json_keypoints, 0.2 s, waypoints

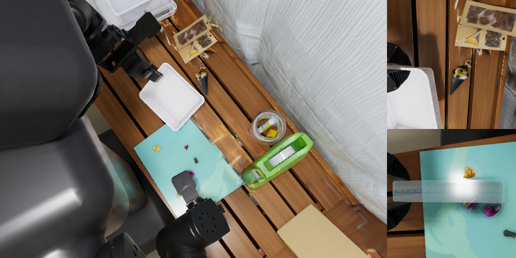R 174 -227 45, 1 -1 -100, 100 2 1, 30. L 255 196 107, 40 -21 -89, 5 -97 25, 3. Camera 149 -207 1104, 12 20 -97, 87 -49 0
{"right": {"points": [172.6, -225.9, 165.1, 149.4, -227.3, 44.7, 199.4, -226.4, 45.4]}, "left": {"points": [207.4, 220.8, 214.5, 255.5, 184.6, 110.1, 254.4, 206.6, 104.4]}}

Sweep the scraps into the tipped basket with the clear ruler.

{"right": {"points": [165.2, -230.6, 162.1, 157.3, -234.3, 42.0, 176.9, -230.4, 42.3]}, "left": {"points": [212.4, 182.5, 215.2, 275.4, 148.7, 118.3, 275.6, 168.2, 113.8]}}
